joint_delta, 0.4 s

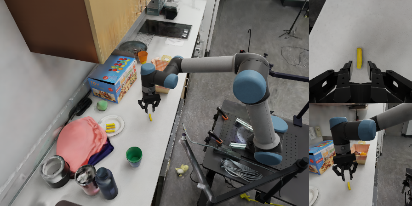R joints -171 -60 81 -107 -85 -130, 628 254 263, -8 7 -99, 66 76 0, 30. Camera 141 890 1188, 39 -55 -73, -81 -58 0

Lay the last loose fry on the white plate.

R501509520472500501500
